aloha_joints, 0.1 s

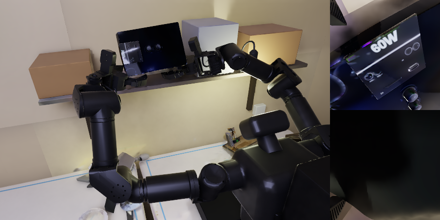R joints -122 -9 70 -76 -107 45 -23, 517 238 697, 64 73 -24, 77 -59 24, 108. L joints 64 98 135 -92 65 63 -58, 418 383 735, 74 -66 -14, -67 -71 -22, 108. Camera -503 522 1060, 84 -23 -48, -29 -96 -4
[1.109, 1.707, 2.364, -1.603, 1.127, 1.108, -1.011, 1.00, -2.137, -0.151, 1.221, -1.324, -1.865, 0.788, -0.404, 1.00]

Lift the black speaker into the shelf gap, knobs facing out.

[1.099, 1.726, 2.363, -1.603, 1.129, 1.134, -1.017, 1.00, -2.124, -0.147, 1.211, -1.326, -1.895, 0.779, -0.413, 1.00]
